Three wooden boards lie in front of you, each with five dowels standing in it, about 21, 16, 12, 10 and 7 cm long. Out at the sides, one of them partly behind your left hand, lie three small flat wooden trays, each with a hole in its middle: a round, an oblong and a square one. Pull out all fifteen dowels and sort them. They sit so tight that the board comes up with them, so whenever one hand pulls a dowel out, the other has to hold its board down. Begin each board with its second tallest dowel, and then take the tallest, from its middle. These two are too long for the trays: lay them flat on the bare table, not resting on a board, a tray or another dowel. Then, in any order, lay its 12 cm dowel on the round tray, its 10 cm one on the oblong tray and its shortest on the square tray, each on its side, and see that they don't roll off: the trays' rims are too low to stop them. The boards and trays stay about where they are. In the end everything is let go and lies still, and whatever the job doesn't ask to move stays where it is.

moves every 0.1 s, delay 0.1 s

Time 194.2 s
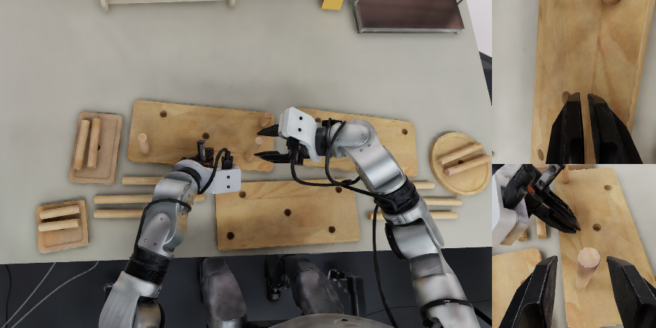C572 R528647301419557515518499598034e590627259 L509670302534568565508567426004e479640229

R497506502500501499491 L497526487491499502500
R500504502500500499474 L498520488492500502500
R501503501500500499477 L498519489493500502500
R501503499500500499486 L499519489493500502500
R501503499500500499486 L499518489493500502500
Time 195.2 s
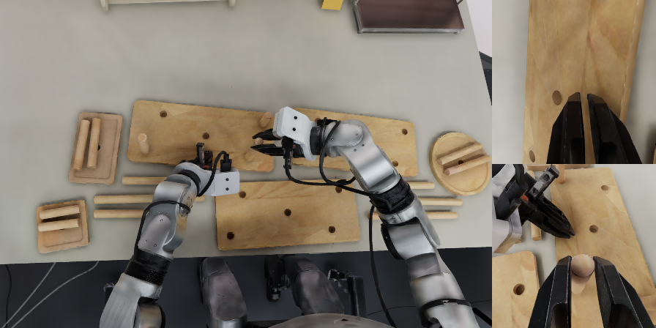C572 R527648302420557517519498598015e589627259 L509672301534568565508567426003e480640228

R493463500504498503490 L495542470481499503500
R494458500504497503490 L495542470481499503500
R495461500504498503490 L495541471481499503500
R517489503502501495490 L495541471482499503500
R532499505504501491490 L495542471482499503500
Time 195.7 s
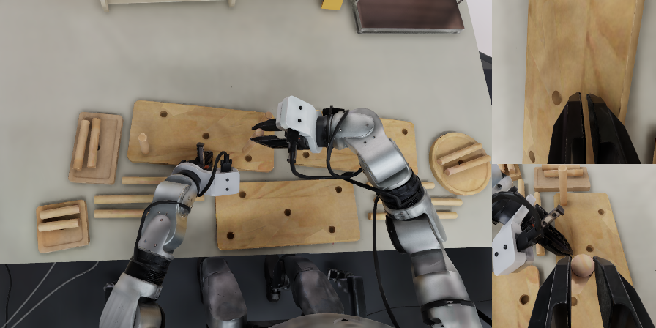C572 R526636302418555517515493599015e589621261 L509672301534568565508567426003e480640228

R527501504505500492490 L495541471482498503500
R527505500504499490490 L497533477485499502500
R533507501504500488490 L498523484490499501500
R542509502506501486490 L500516490493500501500
R527506501504500491490 L500516490493500501500
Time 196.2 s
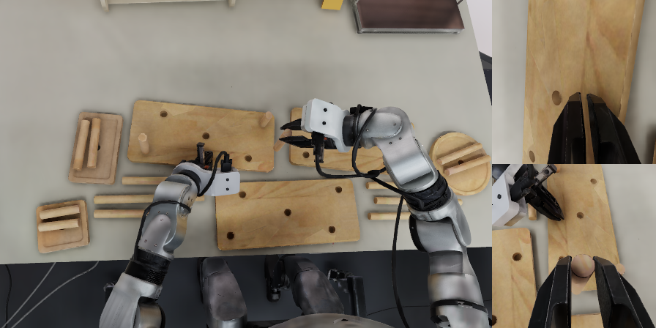C572 R540637303427566520513485598015e597619260 L509672301534568565508567426003e480640228

R527506500504500491490 L500512492495500500500
R532506501505500489490 L502506495497501500500
R541507502506501486490 L503502499499501500500
R541507501506501486490 L501503498
R542507501506501486490 L500504498
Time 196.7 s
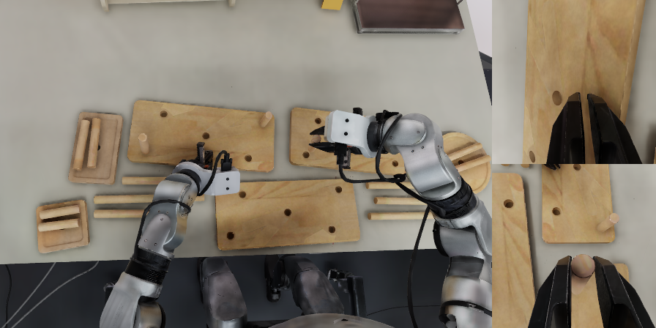C572 R555641302440577524509477597015e606617257 L509672301534569564508566425003e480640228

R541507501506500486490 L500505497
R541507501506500486490 L500505497
R541507501507501486490 L500505497
R541506501507501486490 L500505497
R541506500506501486490 L500505497
